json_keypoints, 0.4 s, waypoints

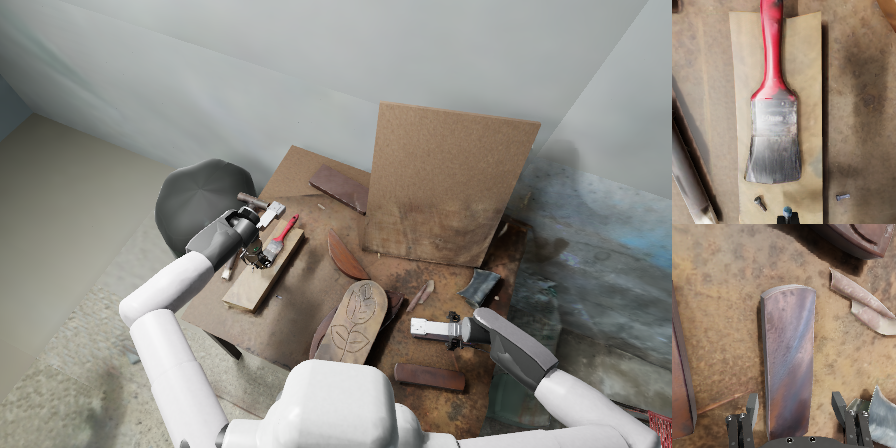R 343 -319 79, 25 -1 -97, 97 -7 25, 70. L 501 275 98, 0 0 -100, -42 -91 0, 4. Camera 18 25 1260, 49 1 -87, 7 -100 2
{"right": {"points": [313.6, -316.7, 194.9, 299.6, -315.4, 67.5, 386.6, -321.6, 89.7]}, "left": {"points": [501.4, 275.1, 217.8, 495.8, 264.1, 97.8, 506.0, 285.9, 97.8]}}

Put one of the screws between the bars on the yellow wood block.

{"right": {"points": [314.6, -316.5, 194.8, 300.1, -315.3, 67.4, 387.5, -321.4, 89.5]}, "left": {"points": [504.6, 279.4, 193.8, 500.6, 270.1, 73.8, 508.6, 288.4, 73.8]}}
